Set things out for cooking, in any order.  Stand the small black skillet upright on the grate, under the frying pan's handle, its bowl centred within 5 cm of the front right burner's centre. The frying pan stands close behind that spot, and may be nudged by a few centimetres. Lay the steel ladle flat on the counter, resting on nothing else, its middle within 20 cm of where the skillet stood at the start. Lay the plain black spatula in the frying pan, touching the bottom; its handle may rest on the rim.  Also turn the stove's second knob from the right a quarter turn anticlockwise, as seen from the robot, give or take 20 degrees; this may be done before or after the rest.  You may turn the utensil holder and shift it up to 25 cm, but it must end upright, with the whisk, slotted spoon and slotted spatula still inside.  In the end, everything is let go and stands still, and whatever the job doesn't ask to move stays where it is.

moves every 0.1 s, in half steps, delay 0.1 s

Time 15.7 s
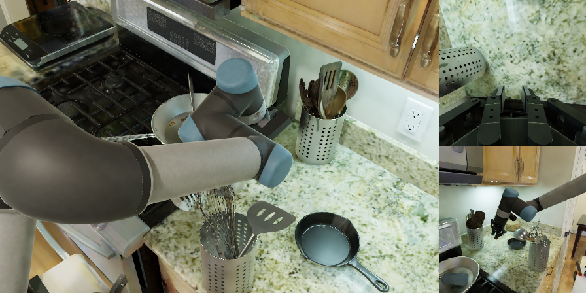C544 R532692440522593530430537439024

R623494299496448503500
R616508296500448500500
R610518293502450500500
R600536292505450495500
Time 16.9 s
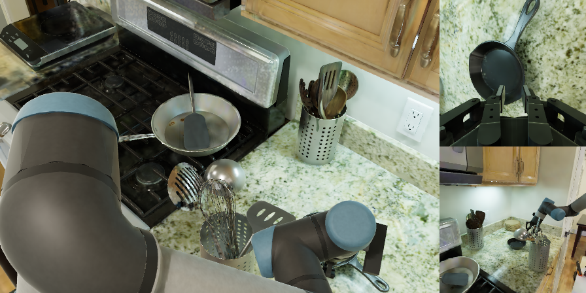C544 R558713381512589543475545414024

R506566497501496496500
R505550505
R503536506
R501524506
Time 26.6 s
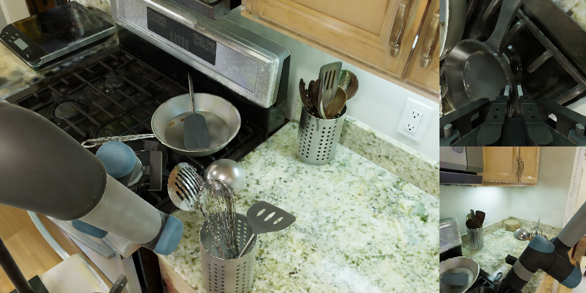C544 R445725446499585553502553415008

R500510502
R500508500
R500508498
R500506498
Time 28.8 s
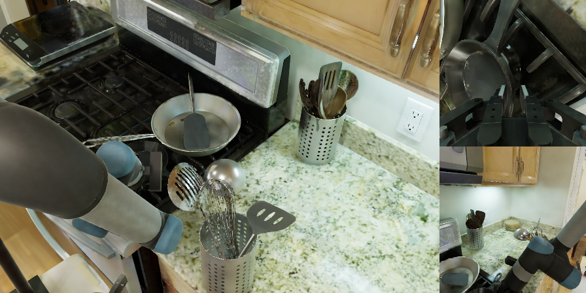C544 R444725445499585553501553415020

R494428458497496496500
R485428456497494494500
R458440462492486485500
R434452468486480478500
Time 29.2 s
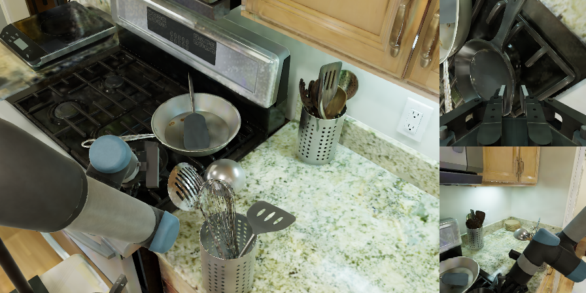C544 R443716441499586552503552414020

R395472486479468467500
R365486501469456458500
R335502519464446449500
R317514532459440442500
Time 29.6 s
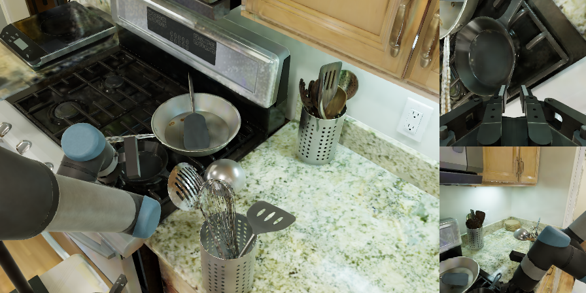C544 R428714440506591542526539412020

R311520531460436439506
R310522527462436437506
R329516508469440444506
R349508491474446451506
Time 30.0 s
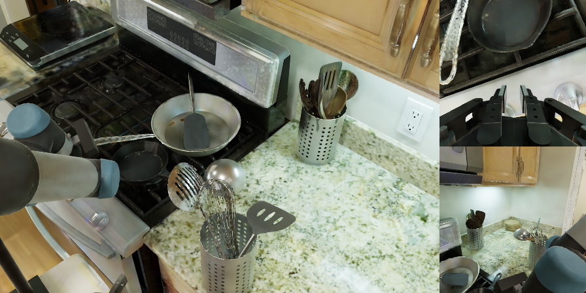C544 R408716443519593531552518417024

R381500476482454462500
R408492466488462472500
R443502472491472481500
R469514483494482489500
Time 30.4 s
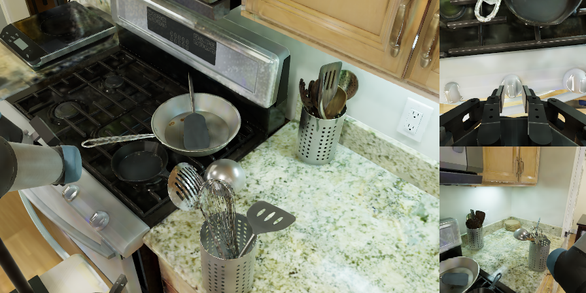C544 R394716440527592529568503427025

R489524496497488494500
R500534502497494496500
R505532505
R507528505
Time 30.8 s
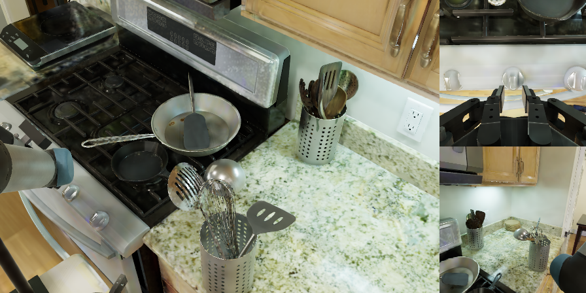C544 R392718439528591529572500430025

R507522503
R507514503
R504510501
R504508501
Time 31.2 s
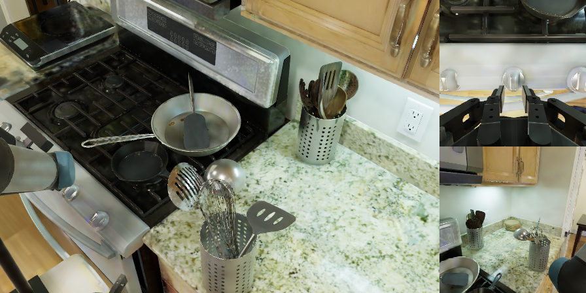C544 R393720439528591529572500431025

R504506501
R504506501
R504504501
R504504501
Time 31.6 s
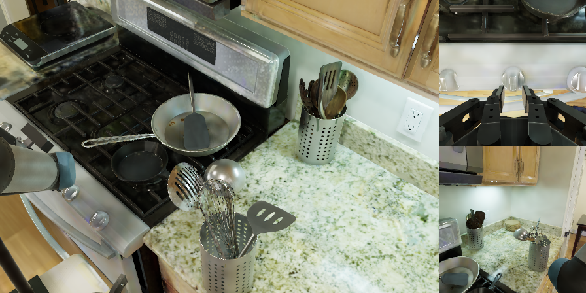C544 R393720439528591529572500431025

hold
hold
hold
hold
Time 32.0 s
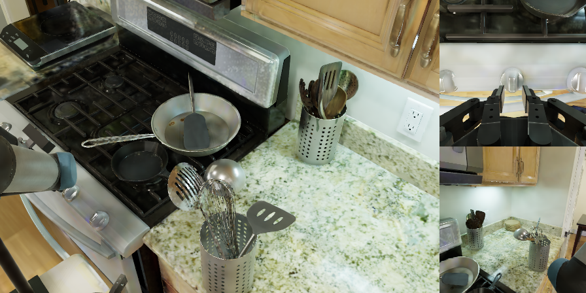C544 R393721440529591529572499430025

hold
R501508504
R503520508
R508534513
R511546517
R513548516
R511546517
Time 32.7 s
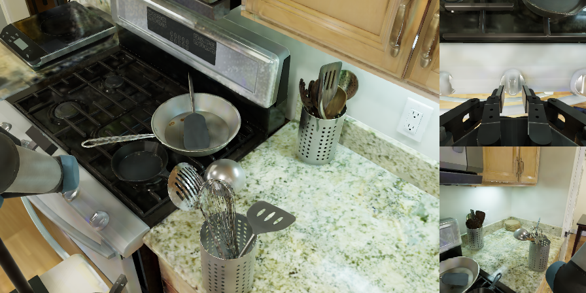C544 R395725441529591529572499430025

R508536513
R505526509
R503516506
R503510504
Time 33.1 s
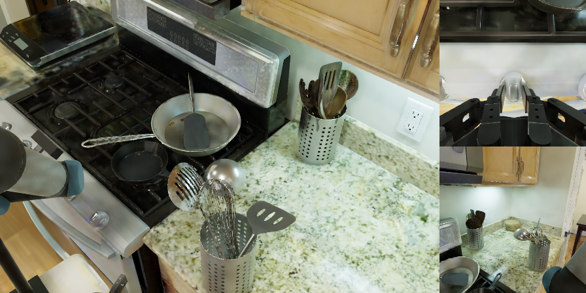C544 R396729443529591529572499430025

R500504502
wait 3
R500502500498490498500
R498502498495480495500
R498502498488458488500
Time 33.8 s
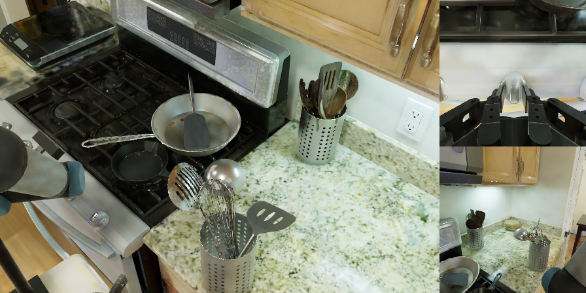C544 R396730443528591529573499432025

R497504496481438481500
R497504494476424475500
R497506492473414472500
R496506490471408470500
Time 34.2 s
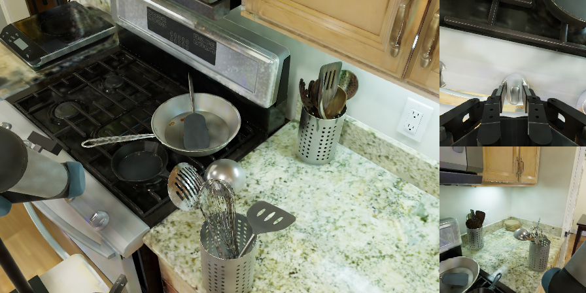C544 R396730443528591529587488453025

R496506490471406470500
R496504490471404470500
R496504490471404470500
R496504488469404470500
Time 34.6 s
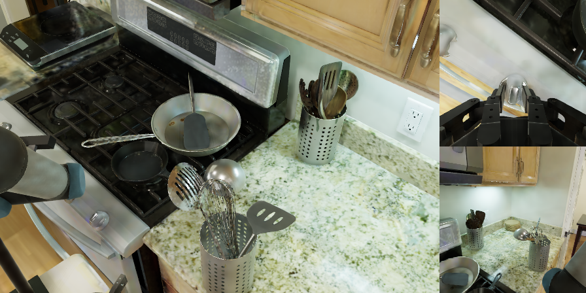C544 R396730442528591530596473492025

R498504488469404468500
R498502488469404468500
R500502488471406468500
R500500490473412472500
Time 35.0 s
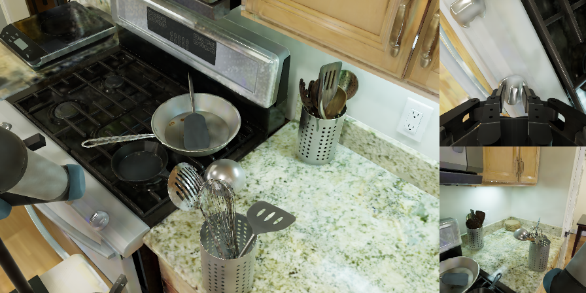C544 R396731442528591529587463533025

R500500490476420473500
R501500492481434479500
R501500492483446482500
R501498494488462488500
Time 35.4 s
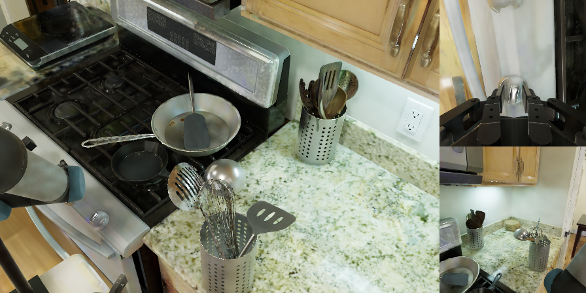C544 R396731441528591530567459562025

R501498494491474491500
R501498494495484495500
R501498494495492497500
R499498496
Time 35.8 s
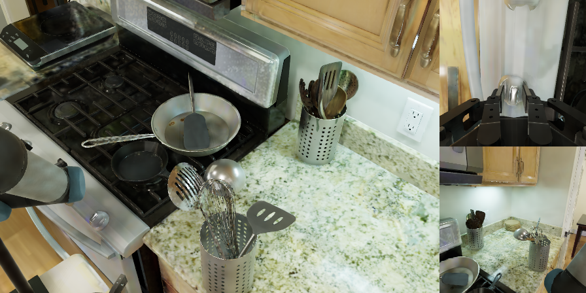C544 R396731441528591529559459570025

R499498496
R499498496
hold
hold
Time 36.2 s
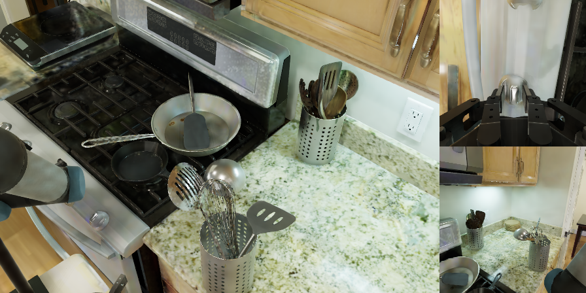C544 R396731440528592529558460571025

hold
hold
R495486495
R491474491
R486454486
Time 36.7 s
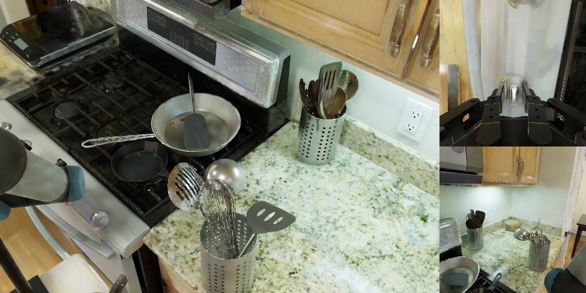C544 R395730440528592528558460571025

R481438481
R490432487498504502500
R501432494496508503500
R537436502495520507511
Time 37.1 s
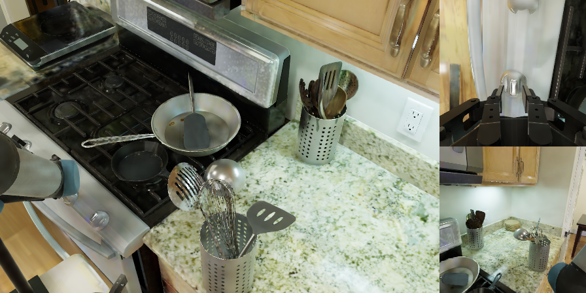C544 R394722438528592527560461570025

R568442510495532509511
R612432505496546515519
R646422500497558517519
R666406491499566518519
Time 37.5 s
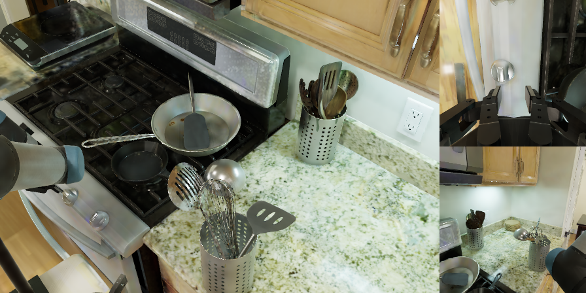C544 R406715438528594520572465560039

R677394483499570520516
R682386476499572520517
R682380470501574520515
R681376466501574518516
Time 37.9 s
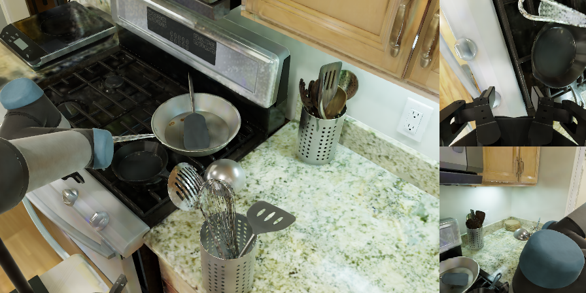C544 R427702436525596512589472536055

R680374462501572518514
R680372458501572518516
R679372456503572520514
R679372452503572520516
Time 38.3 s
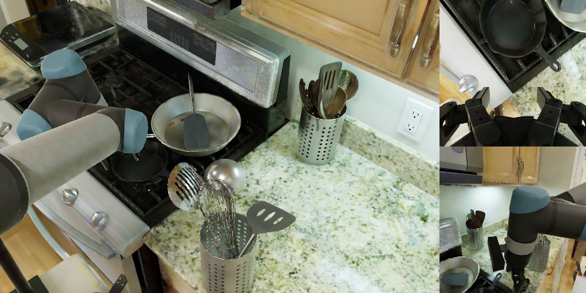C544 R448687431520598505598479508069

R678374448503572520514
R678376444503572520514
R679380440503572520512
R678386434503572520507
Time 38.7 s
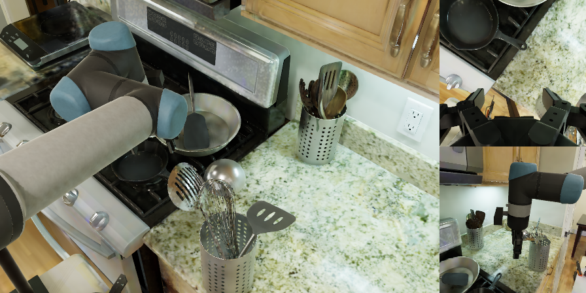C544 R470672424513599500597488478082

R677394430505572519505
R664412432505566519500
R652428436505562517500
R627456444504552516500
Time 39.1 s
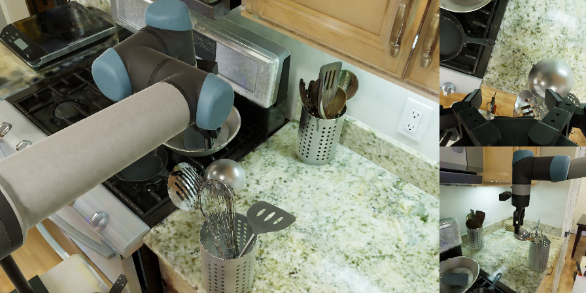C544 R487662417506600499589495455085

R608478453504544512500
R580510465502532510500
R557534477501522506500
R537546488501514504500
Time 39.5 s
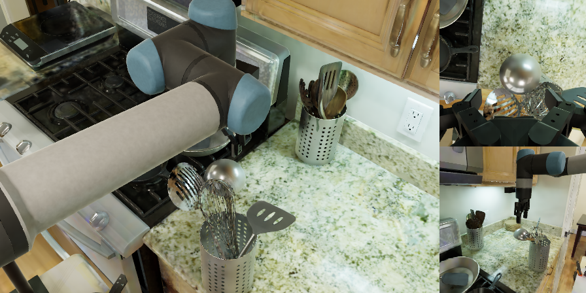C544 R499661411501600500580499440085

R521550495500508502500
R512544498
R508536501
R506526501
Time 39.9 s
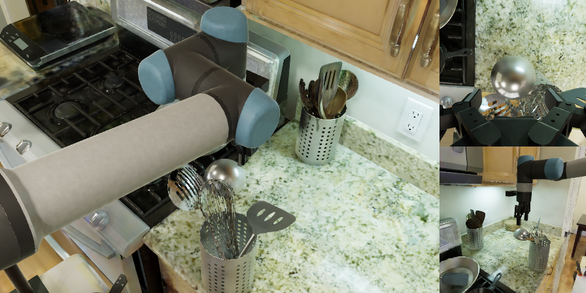C544 R501665410500600500578500438085

R504518501
R504512501
R504510501
R505508503
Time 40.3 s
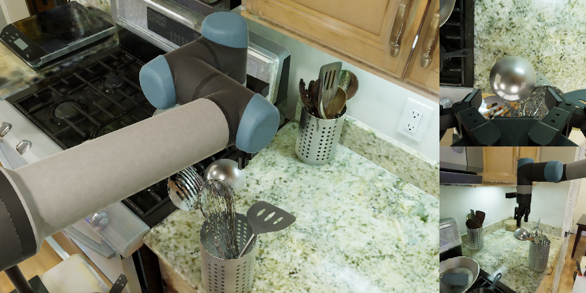C544 R501666410500600500578500438085

R502506502
R502502502
hold
hold
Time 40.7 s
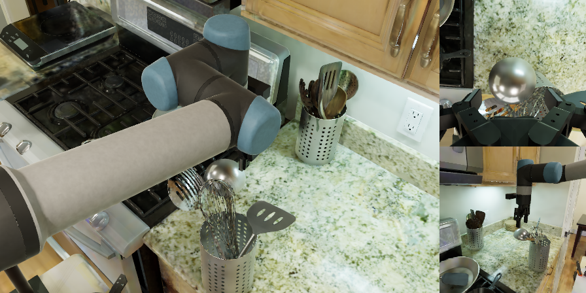C544 R502667411500600500578500438085

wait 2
R498514500500496500500
R498530500500494500500
R498552500500494500500
R498572500500494500500
R498574500
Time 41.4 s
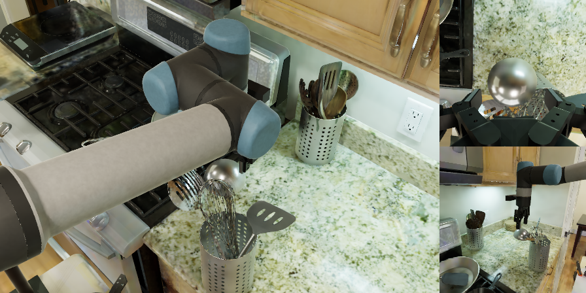C544 R502671411500600500579500439085

R498570500
R498554500
R498540500
R498526500
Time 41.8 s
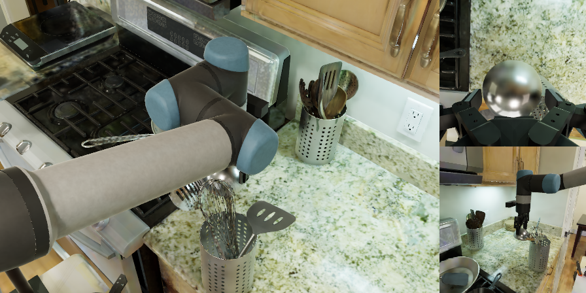C544 R502679411500600500580500440085

R498516500
R498510500500498500460
R498508500500498500460
R498506498500500500460
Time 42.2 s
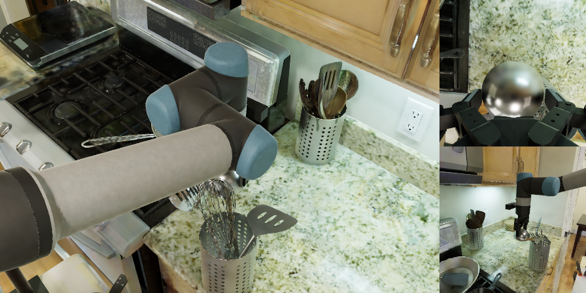C544 R502681411500600500580500440083

R498504498
R498502498500500500460
R498500500500500500460
R498500500500500500460
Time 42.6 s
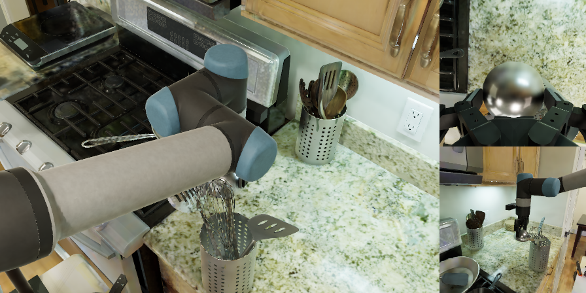C544 R502681411500600500580500440082

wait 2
R500484502502500502490
R501468506505500503490
R504440514507502507490
R507412519511504508490
R512386523516504512490
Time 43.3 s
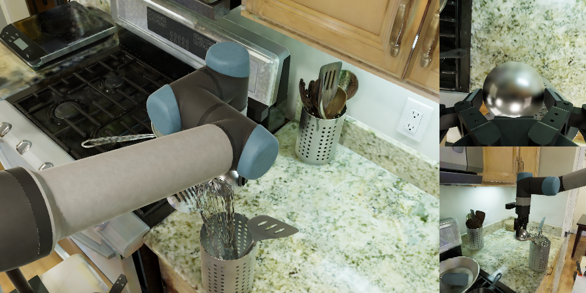C544 R502678412498600502580503440082

R517366522518506513490
R526348514525506516490
R533336507529506518490
R540326496531506517490
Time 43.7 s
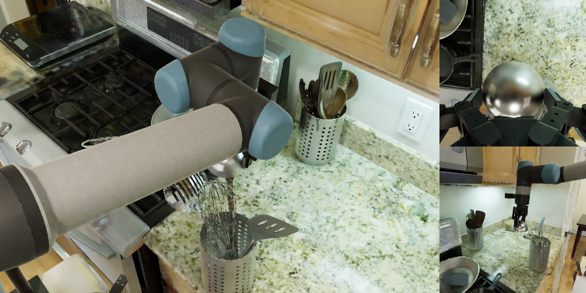C544 R505661414490599511578515439082

R541318488533506515490
R539314480532504511490
R535312474530504508490
R530326473527502504490
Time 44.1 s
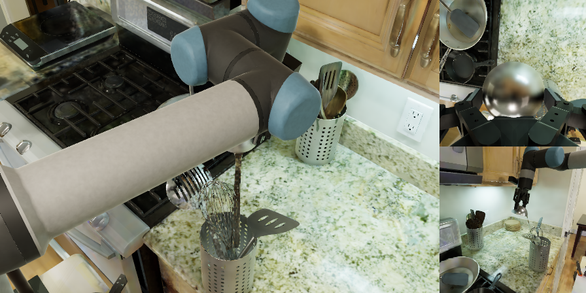C544 R509643413485596522576526440082

R524340472523502503490
R533364479523510505490
R544384483525518506490
R569414487528538514490
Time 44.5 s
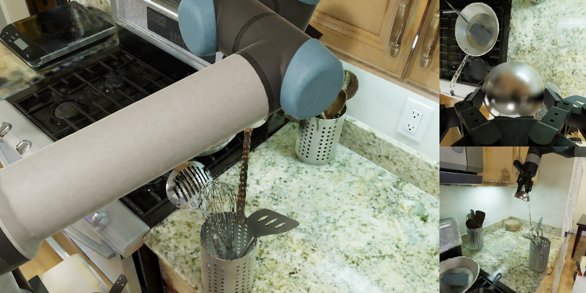C544 R513626410483593532574533441082

R590440490530554522490
R611478487528576534490
R628510480525594547490
R633548467519610560490
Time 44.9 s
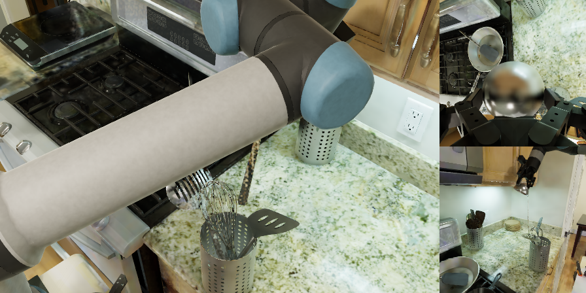C544 R526622409484586548548549428081

R633580455513620571490
R627610444504626580490
R620630437499628587490
R611648432492628592490
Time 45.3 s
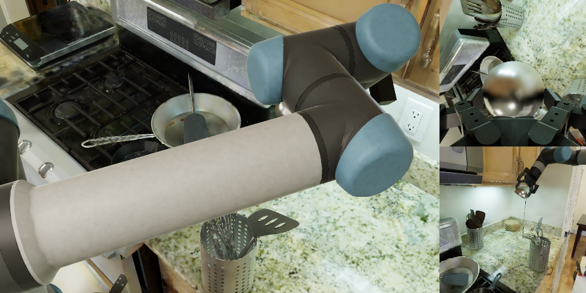C544 R541634403485580559490558419081

R605660431489626597490
R599670430485624599490
R593676431483624602490
R584680430482622604490
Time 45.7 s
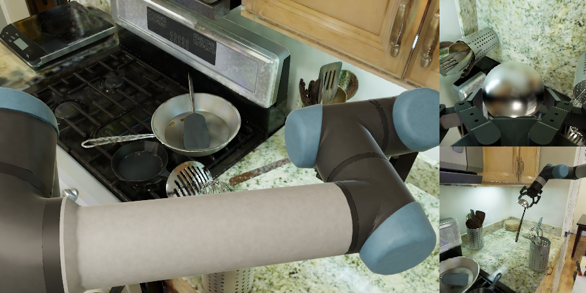C544 R554654395485577562431537438081

R578684431482620606490
R571686432482618608490
R567690433482618608490
R559694436482614608490
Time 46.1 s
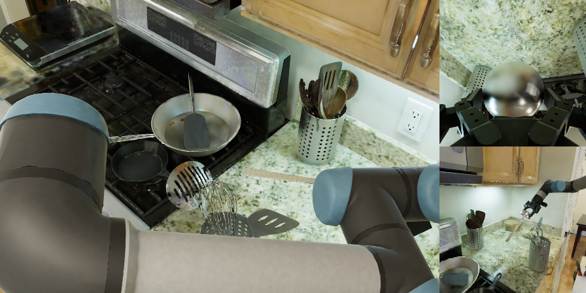C544 R562677387482574564402495479081

R551700439482612608490
R541690449486596595490
R532680459488582583490
R522654470493560560490
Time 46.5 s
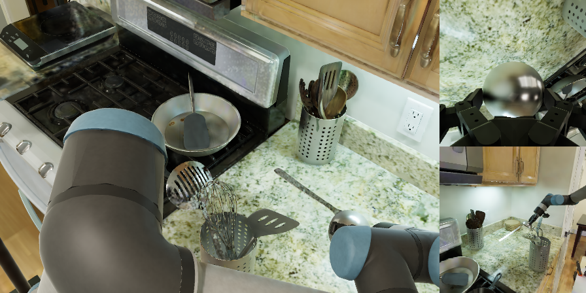C544 R567698381480571567410459517081

R515632481496540539490
R510602488497524523490
R505580493498512512490
R504556497499506506490
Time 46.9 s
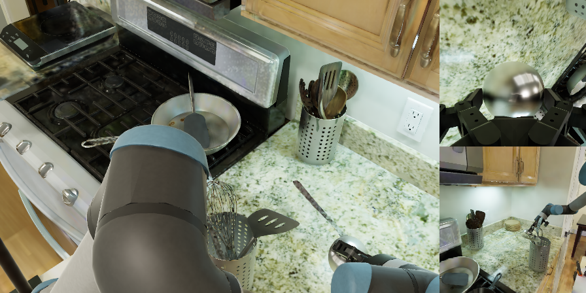C544 R569714379480570569422446531081

R504538497
R504522497
R504512497
R504504497
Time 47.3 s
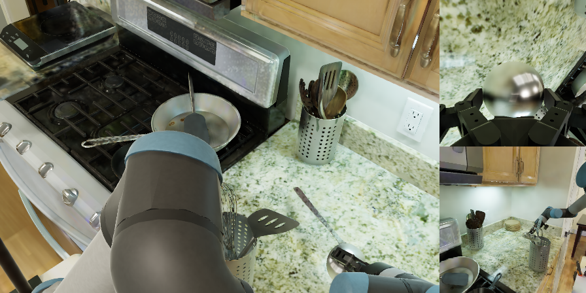C544 R569718379479569569423445532081

hold
hold
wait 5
R500508502
R500518502
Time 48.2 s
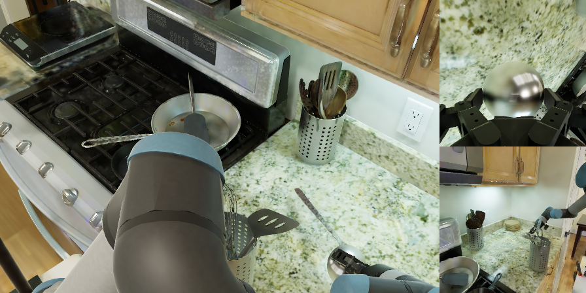C544 R569719379480569569423445533081

R500534502
R498546502
R498548502
R496546503
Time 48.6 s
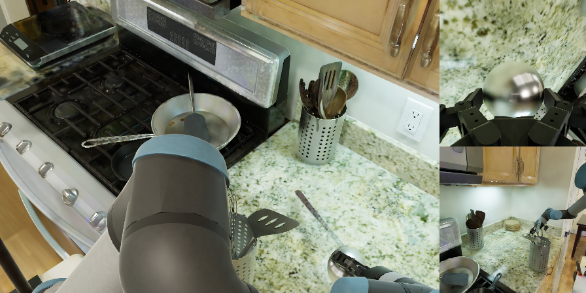C544 R570723379480570569423445533081

R496536503
R496528503
R496520503
R496514503
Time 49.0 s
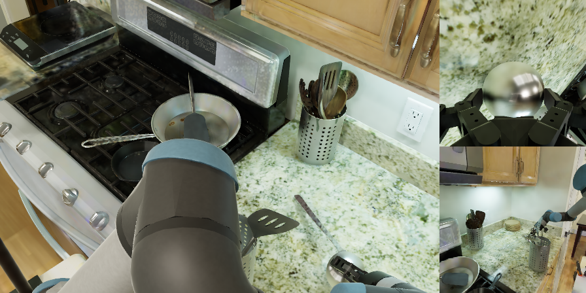C544 R570726379480570569423445533081

R494510503
R494506503
R494504503
R496502503
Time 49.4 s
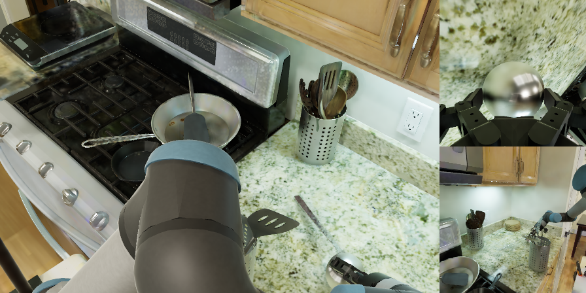C544 R570727379480569569423445533081

R496502501
R496502501
R496502501500500500514
R496502501
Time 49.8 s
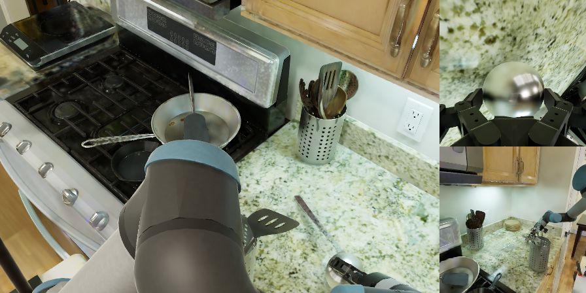C544 R570727379480569569423445533081

hold
hold
hold
hold
